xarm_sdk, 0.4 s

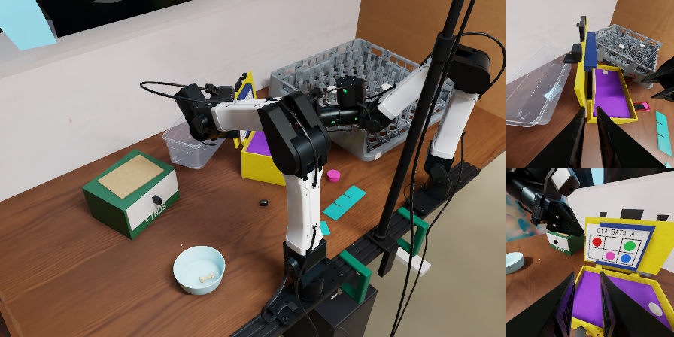R 350 6 192, 65 74 -16, 76 -66 1, 30. L 423 134 206, 42 -76 -50, -81 -56 16, 14. Camera -356 698 881, 58 -48 -66, -63 -77 0
right.set_servo_cartesian([350.2, 6.4, 192.2, 177.7, -80.5, 51.3])
right.set_gripper_position(267)
left.set_servo_cartesian([422.8, 134.0, 205.6, 161.7, -58.5, -39.8])
left.set_gripper_position(126)

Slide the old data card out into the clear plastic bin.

right.set_servo_cartesian([350.0, 5.7, 192.4, 177.9, -80.5, 51.0])
right.set_gripper_position(266)
left.set_servo_cartesian([423.9, 131.7, 206.1, 161.2, -58.7, -39.4])
left.set_gripper_position(125)
